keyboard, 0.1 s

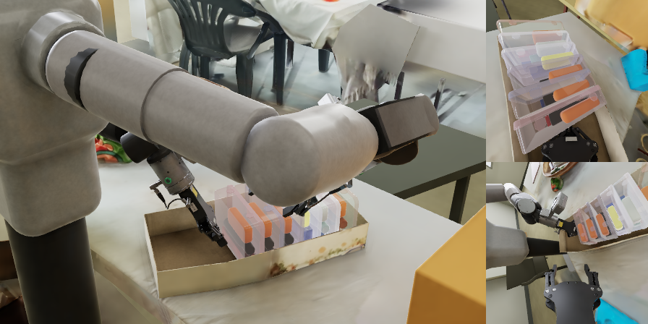R 49 599 888, -65 69 33, 75 65 12, 70. L -42 786 1017, 52 84 -17, 3 -22 -98, 0. Camera 818, 0 51 86, 100 0 0

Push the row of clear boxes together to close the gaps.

L> a5 r20
